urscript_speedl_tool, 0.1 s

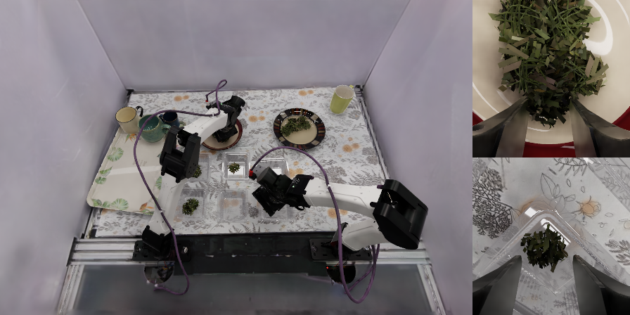R 105 902 340, -30 90 32, 73 -1 69, 50. L -77 921 654, -25 87 43, 86 0 51, 37. Camera 944, -2 86 51, 100 2 0

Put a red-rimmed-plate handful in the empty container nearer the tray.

speedl(in_tool([0.147, 0.088, -0.113, -0.21, 0.13, 0.49]), a=5) # right
rq_move(103) # right
speedl(in_tool([0.079, 0.017, -0.114, -0.23, 0.19, -0.13]), a=5) # left
rq_move(153) # left
